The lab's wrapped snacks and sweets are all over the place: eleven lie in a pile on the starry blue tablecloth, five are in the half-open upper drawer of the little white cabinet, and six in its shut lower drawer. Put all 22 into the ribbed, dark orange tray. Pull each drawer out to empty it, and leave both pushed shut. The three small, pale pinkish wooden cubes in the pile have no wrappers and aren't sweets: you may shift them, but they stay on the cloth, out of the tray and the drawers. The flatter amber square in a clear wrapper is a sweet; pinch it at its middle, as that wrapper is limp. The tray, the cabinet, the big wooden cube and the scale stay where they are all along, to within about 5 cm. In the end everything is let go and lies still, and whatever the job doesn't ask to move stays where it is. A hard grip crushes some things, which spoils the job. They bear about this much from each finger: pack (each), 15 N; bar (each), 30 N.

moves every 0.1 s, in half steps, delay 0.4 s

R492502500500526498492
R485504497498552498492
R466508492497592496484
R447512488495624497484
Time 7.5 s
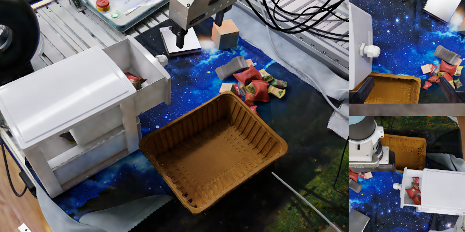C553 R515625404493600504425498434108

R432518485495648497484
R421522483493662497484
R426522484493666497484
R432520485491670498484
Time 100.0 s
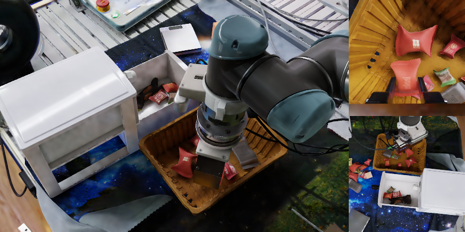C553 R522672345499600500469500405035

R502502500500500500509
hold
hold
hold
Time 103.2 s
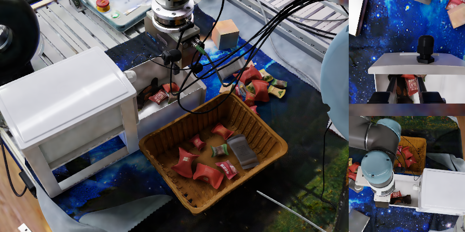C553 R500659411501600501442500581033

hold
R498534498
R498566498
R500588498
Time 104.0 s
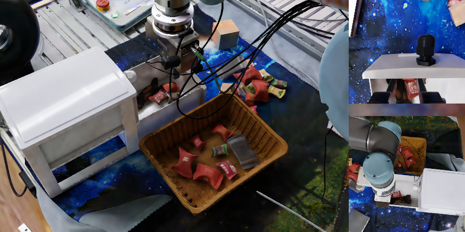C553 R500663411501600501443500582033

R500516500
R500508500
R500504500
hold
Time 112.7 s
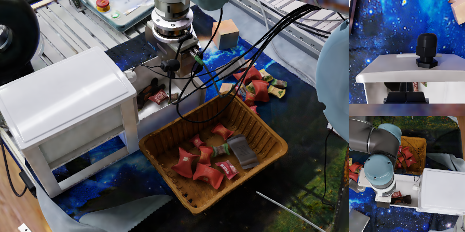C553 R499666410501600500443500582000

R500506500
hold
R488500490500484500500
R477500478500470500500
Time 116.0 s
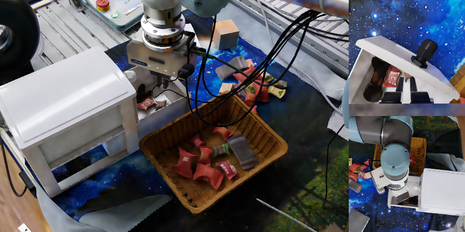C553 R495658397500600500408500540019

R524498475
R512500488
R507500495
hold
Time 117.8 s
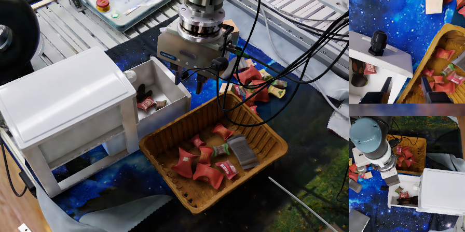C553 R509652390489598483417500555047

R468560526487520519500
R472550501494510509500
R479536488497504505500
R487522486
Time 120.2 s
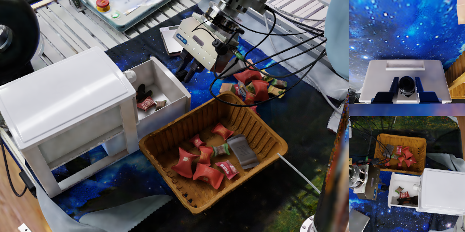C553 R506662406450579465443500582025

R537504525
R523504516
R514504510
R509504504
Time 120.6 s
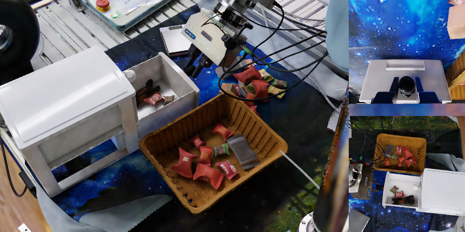C553 R511662411450579465442500582025

R505506503
R504506501
R502504502
hold
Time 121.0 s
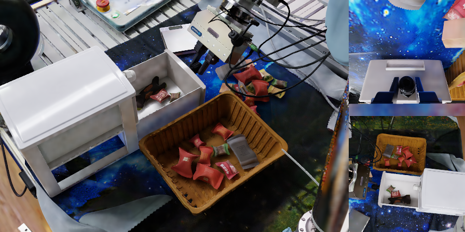C553 R515662413450579465442500582025

hold
hold
hold
hold
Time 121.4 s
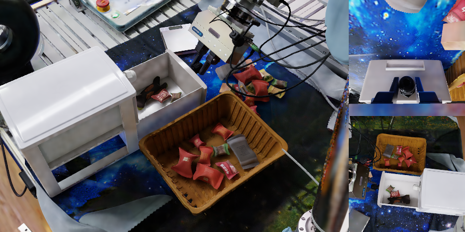C553 R515662413450579465443500582025

R498498500500500500520
R498500500500500500520
R498500498500500500516
hold
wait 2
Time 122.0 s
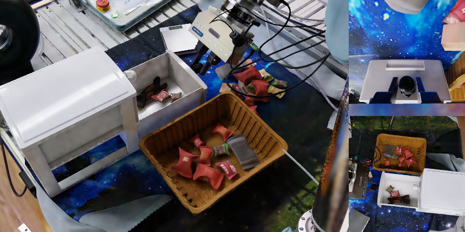C553 R515662414450579465442500582028

hold
hold
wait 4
R514474510500496498500
R528450519502494498500
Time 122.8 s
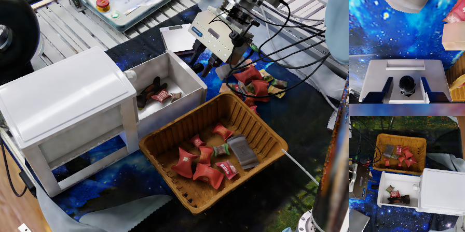C553 R515663413450579465443500582044

R532434520504470491500
R532426520507450484500
R509442504513408473492
R484458489519374464492
R459474475529354460484
R441482467535344461484
R428490465541344468484
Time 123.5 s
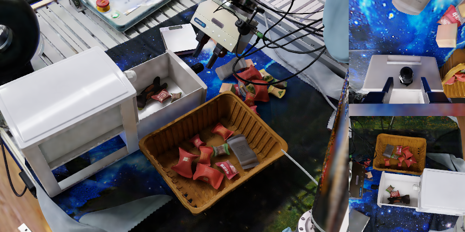C553 R518656415457581461434501576043

R422494464544346473484
R427502471548348483487
R435508478549348491489
R444514482551350498492
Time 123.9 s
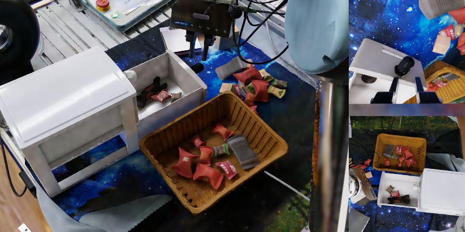C553 R515652413494590457405508529023

R450522485550350505495
R459532488547354511500
R466540490544358516500
R478542492534386518500
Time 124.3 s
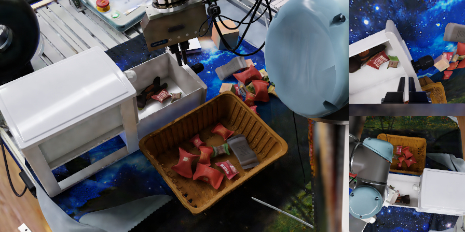C553 R506653409522596481406516468002

R487542494525412515500
R495532497516444511500
R500522498510466508500
R502512502505482505500
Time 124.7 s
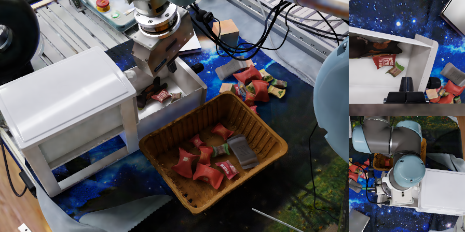C553 R500657407519597514440523424000

R503506504502492502500
hold
hold
hold
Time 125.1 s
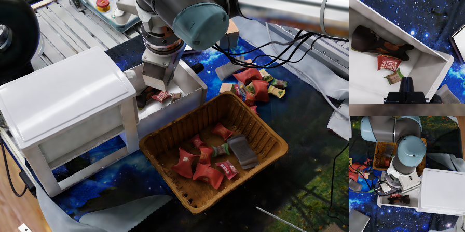C553 R499661407507596526463527411000

hold
R503532507
R505562513
R505584517
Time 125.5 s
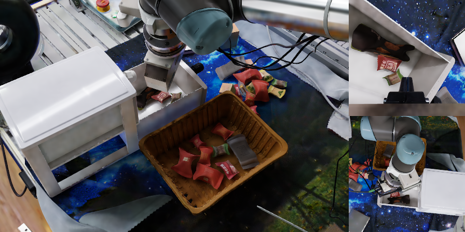C553 R499661407506596527465527411000

R506594519
R505574515
R504552511
R503530506
R500518502
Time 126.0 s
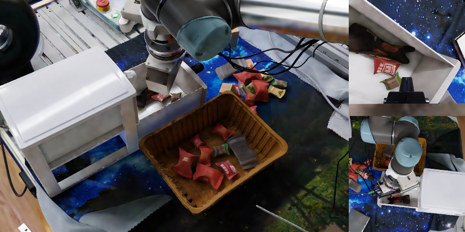C553 R500667408506596527465528411000

R500510500
R500506500
R487504486497500507500
R475502474496500513500
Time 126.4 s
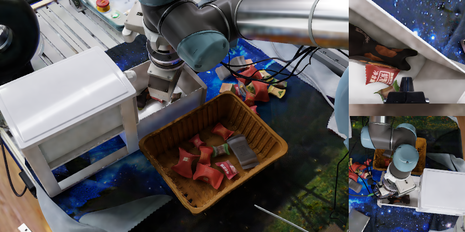C553 R500673410506596527465528411000

R467500466491498516500
R464496462489498516500
R466494462485498517500
R468496463481498516500
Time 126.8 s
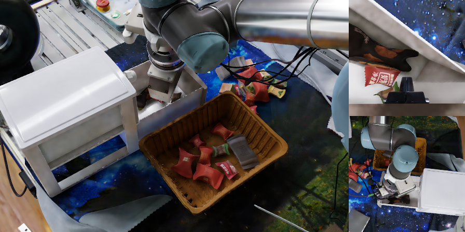C553 R500675410506596527465527410000

R478496472484498511500
R484494481489500508500
R490492490495500505500
R493492495
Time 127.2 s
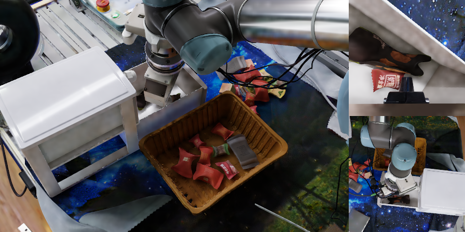C553 R496675406499597522464521409000

R496492499
R498492500
R498492500
R500492502
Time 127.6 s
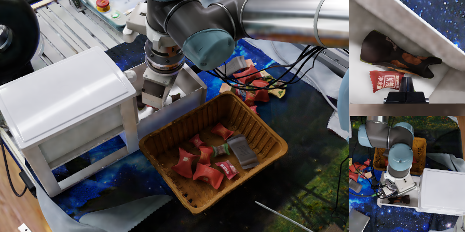C553 R494676403495598517463514408000

R500496502
hold
hold
hold
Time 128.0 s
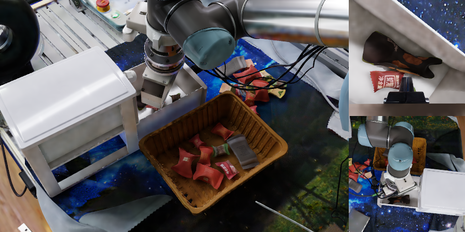C553 R493675402495598517463514408000

hold
R503468493
R506434487
R522392465496500499500
R536360446491500498500
R569364413480500494540
R598378387470500492540
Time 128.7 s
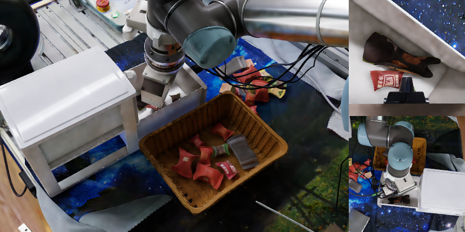C553 R494674402495598517463514408000

R597412392470500492534
R587442404472500493514
R559466434481500496500
R535482459487500498500
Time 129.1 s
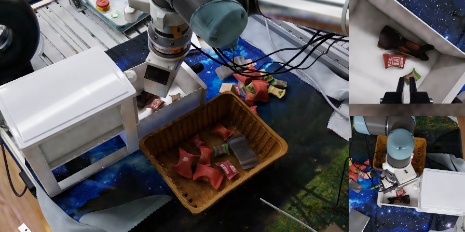C553 R498659397496599513463511408017

R518492478494500499500
R510498488
R505500493
R503502495
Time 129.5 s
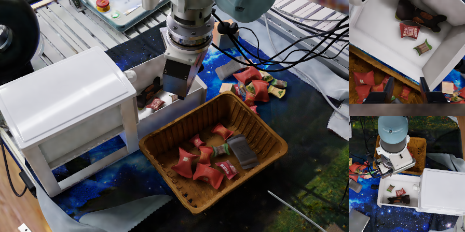C553 R508651385499600502463502407041

R501502496
hold
hold
hold
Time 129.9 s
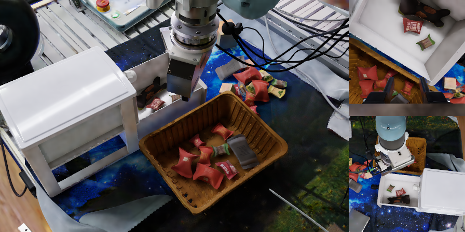C553 R510650384499600500463500407041

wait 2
R494496513504526499492
R488492525508554500492
R483488538514594499494
R477486551518626497500
R476484554519646494500
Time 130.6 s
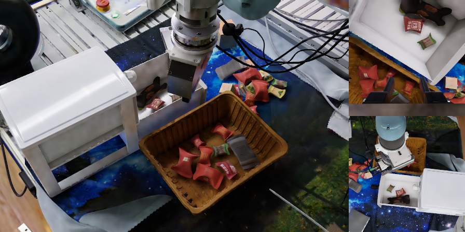C553 R510650383499600500463500407040

R476484556521658492500
R479486549517632493500
R483488540513606491500
R487492529509570494500
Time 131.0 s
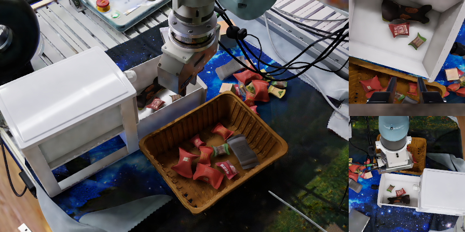C553 R509649387501600505435504424034

R492496520505542495500
R494498511502522498500
R497498507502510498500
R499500504
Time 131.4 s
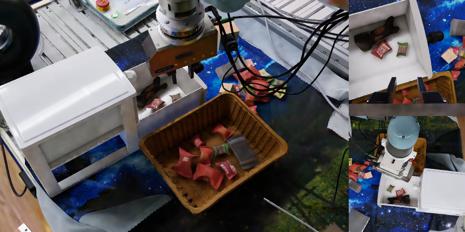C553 R506647392508599509405510472034

hold
hold
hold
hold
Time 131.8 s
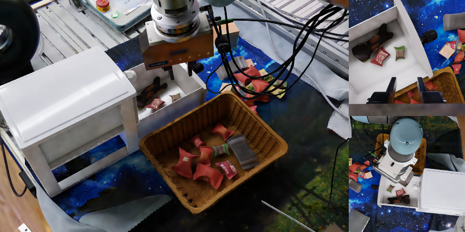C553 R505647394511599509402512484034

hold
R487524515
R473546530
R469592541
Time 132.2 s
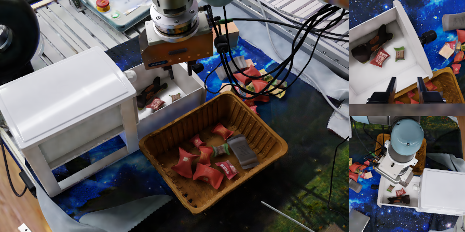C553 R505647394511599510402513485033

R468628545
R484650534
R501662518
R510632508
R513598504
R513562502
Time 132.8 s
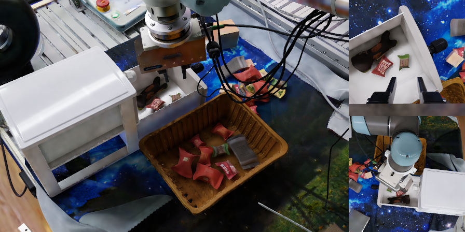C553 R502656399511599510402513485034

R508534500
R506518501
R504510499
R504506499
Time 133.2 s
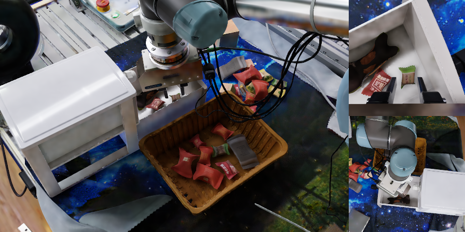C553 R502672400511599510402513485034

R504504499
R502504500
hold
R500500500500500500494
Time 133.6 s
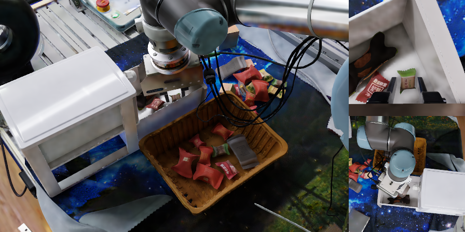C553 R502675400511599510402513485033

R500500500500500500494
R500500500500500500488
R500500500500500500488
R500500500500500500488
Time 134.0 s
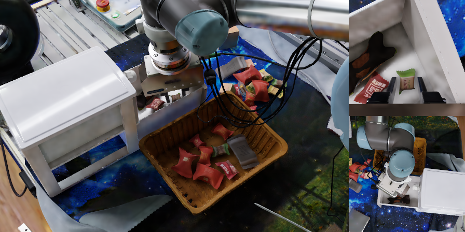C553 R503675400511599510402513485033

R500500500500500500489
R500500500500500500489
R500498500500500500494
R500498500500500500494
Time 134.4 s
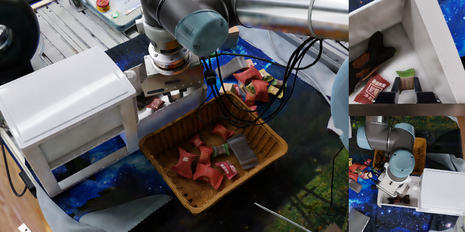C553 R503675400511599510402513485021

R500500500500500500494
R500500500500500500504
hold
hold
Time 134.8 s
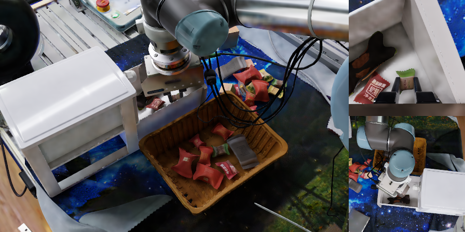C553 R503675400511599510402513485020

R497466496
R493432495
R493388495498498502500
R491352496499496504500
R495318485497490505500
R499296476497484507500
R512318435495478507500
R522350394493474507500
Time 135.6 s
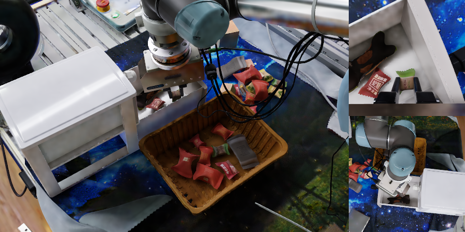C553 R503669400511599509402513485020

R534422337494472509500
R541484292494472509500
R547532267493472507500
R549558258493474507500
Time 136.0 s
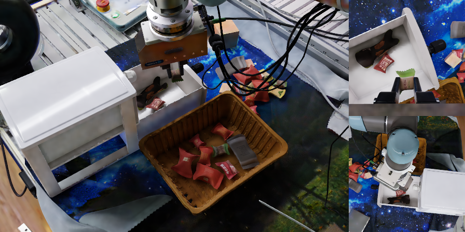C553 R503648397509599508403510479020

R550570262493476507500
R549574267493476505500
R545594290493476505500
R539614313493478505500
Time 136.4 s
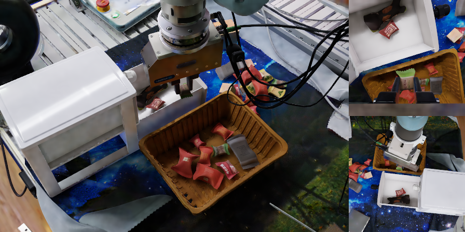C553 R507642374504600506406506468020

R527638375495482505500
R516654426494486503500
R506632470496492503500
R500602498
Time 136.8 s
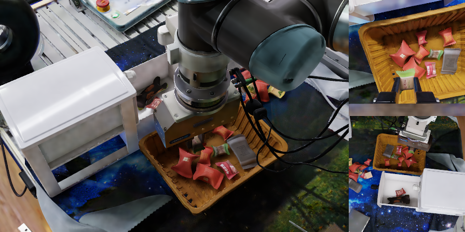C553 R512650350502600503409503459020

R499566506
R500538508
R499520506
R498510502
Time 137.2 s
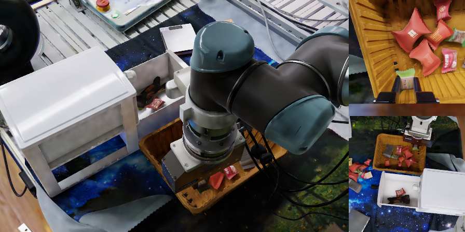C553 R515668335500600501412500453020

R498504502500500500514
R500502500500500500512
R500500500500500500509
hold
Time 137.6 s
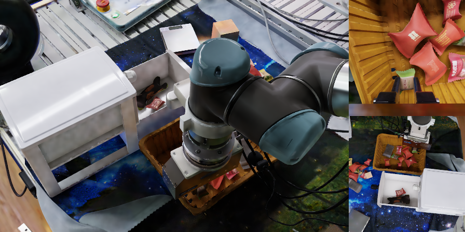C553 R515674336500600500412500452020

hold
hold
hold
hold
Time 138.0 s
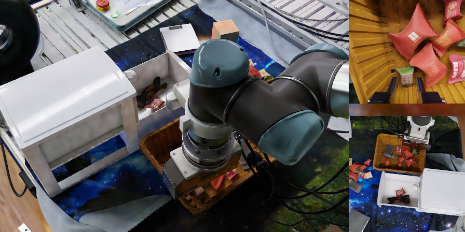C553 R515675336500600500412500452031

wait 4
R498466500
R498432500502504500500
R496388509500518500500
R493354516500532498500
R482342552497560496509
R470340585497584494509
R451368636495598495506
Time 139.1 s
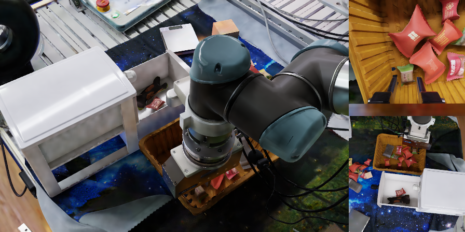C553 R515673336500600500412500452031

R436398675493604495500
R428424697493604495500
R424442706493602497500
R426454700493594497500
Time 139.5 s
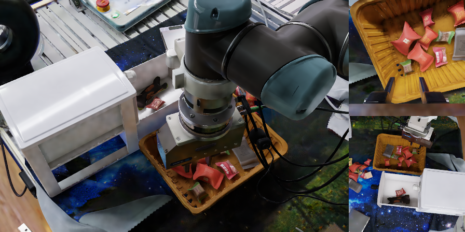C553 R513653341501600499404500472039

R429462693494586499500
R444480653494572499500
R458498618496558499500
R475514572496540499500
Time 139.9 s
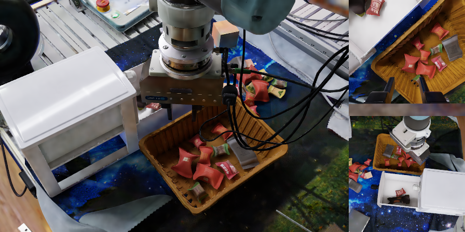C553 R504642363501600496401502515039

R487524537498524500500
R495522515498514500500
R497516507500508500500
R500512502
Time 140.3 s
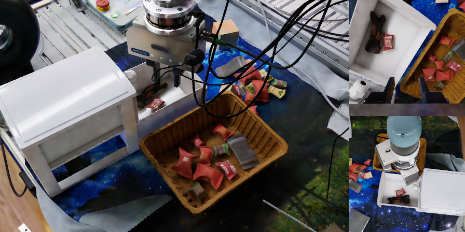C553 R497639382500600494411503545039

R500510502
R500508502
R500506502
R500506502
